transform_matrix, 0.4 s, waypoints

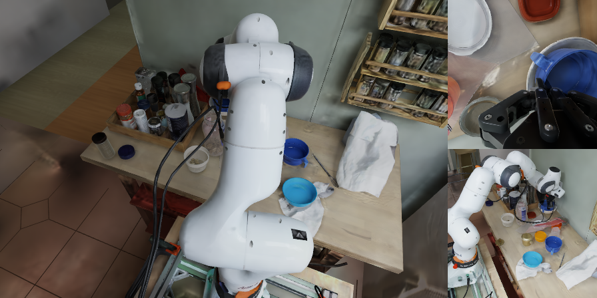R 660 247 71, 6 17 -98, 33 93 18, 4. Camera -202 -32 854, 60 22 -77, 35 -94 0
matrix: -0.942 0.331 0.062 0.660 0.337 0.927 0.167 0.247 -0.002 0.178 -0.984 0.071; gripper: 0.004

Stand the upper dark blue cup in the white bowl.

matrix: -0.942 0.332 0.054 0.659 0.337 0.926 0.170 0.248 0.007 0.179 -0.984 0.071; gripper: 0.016
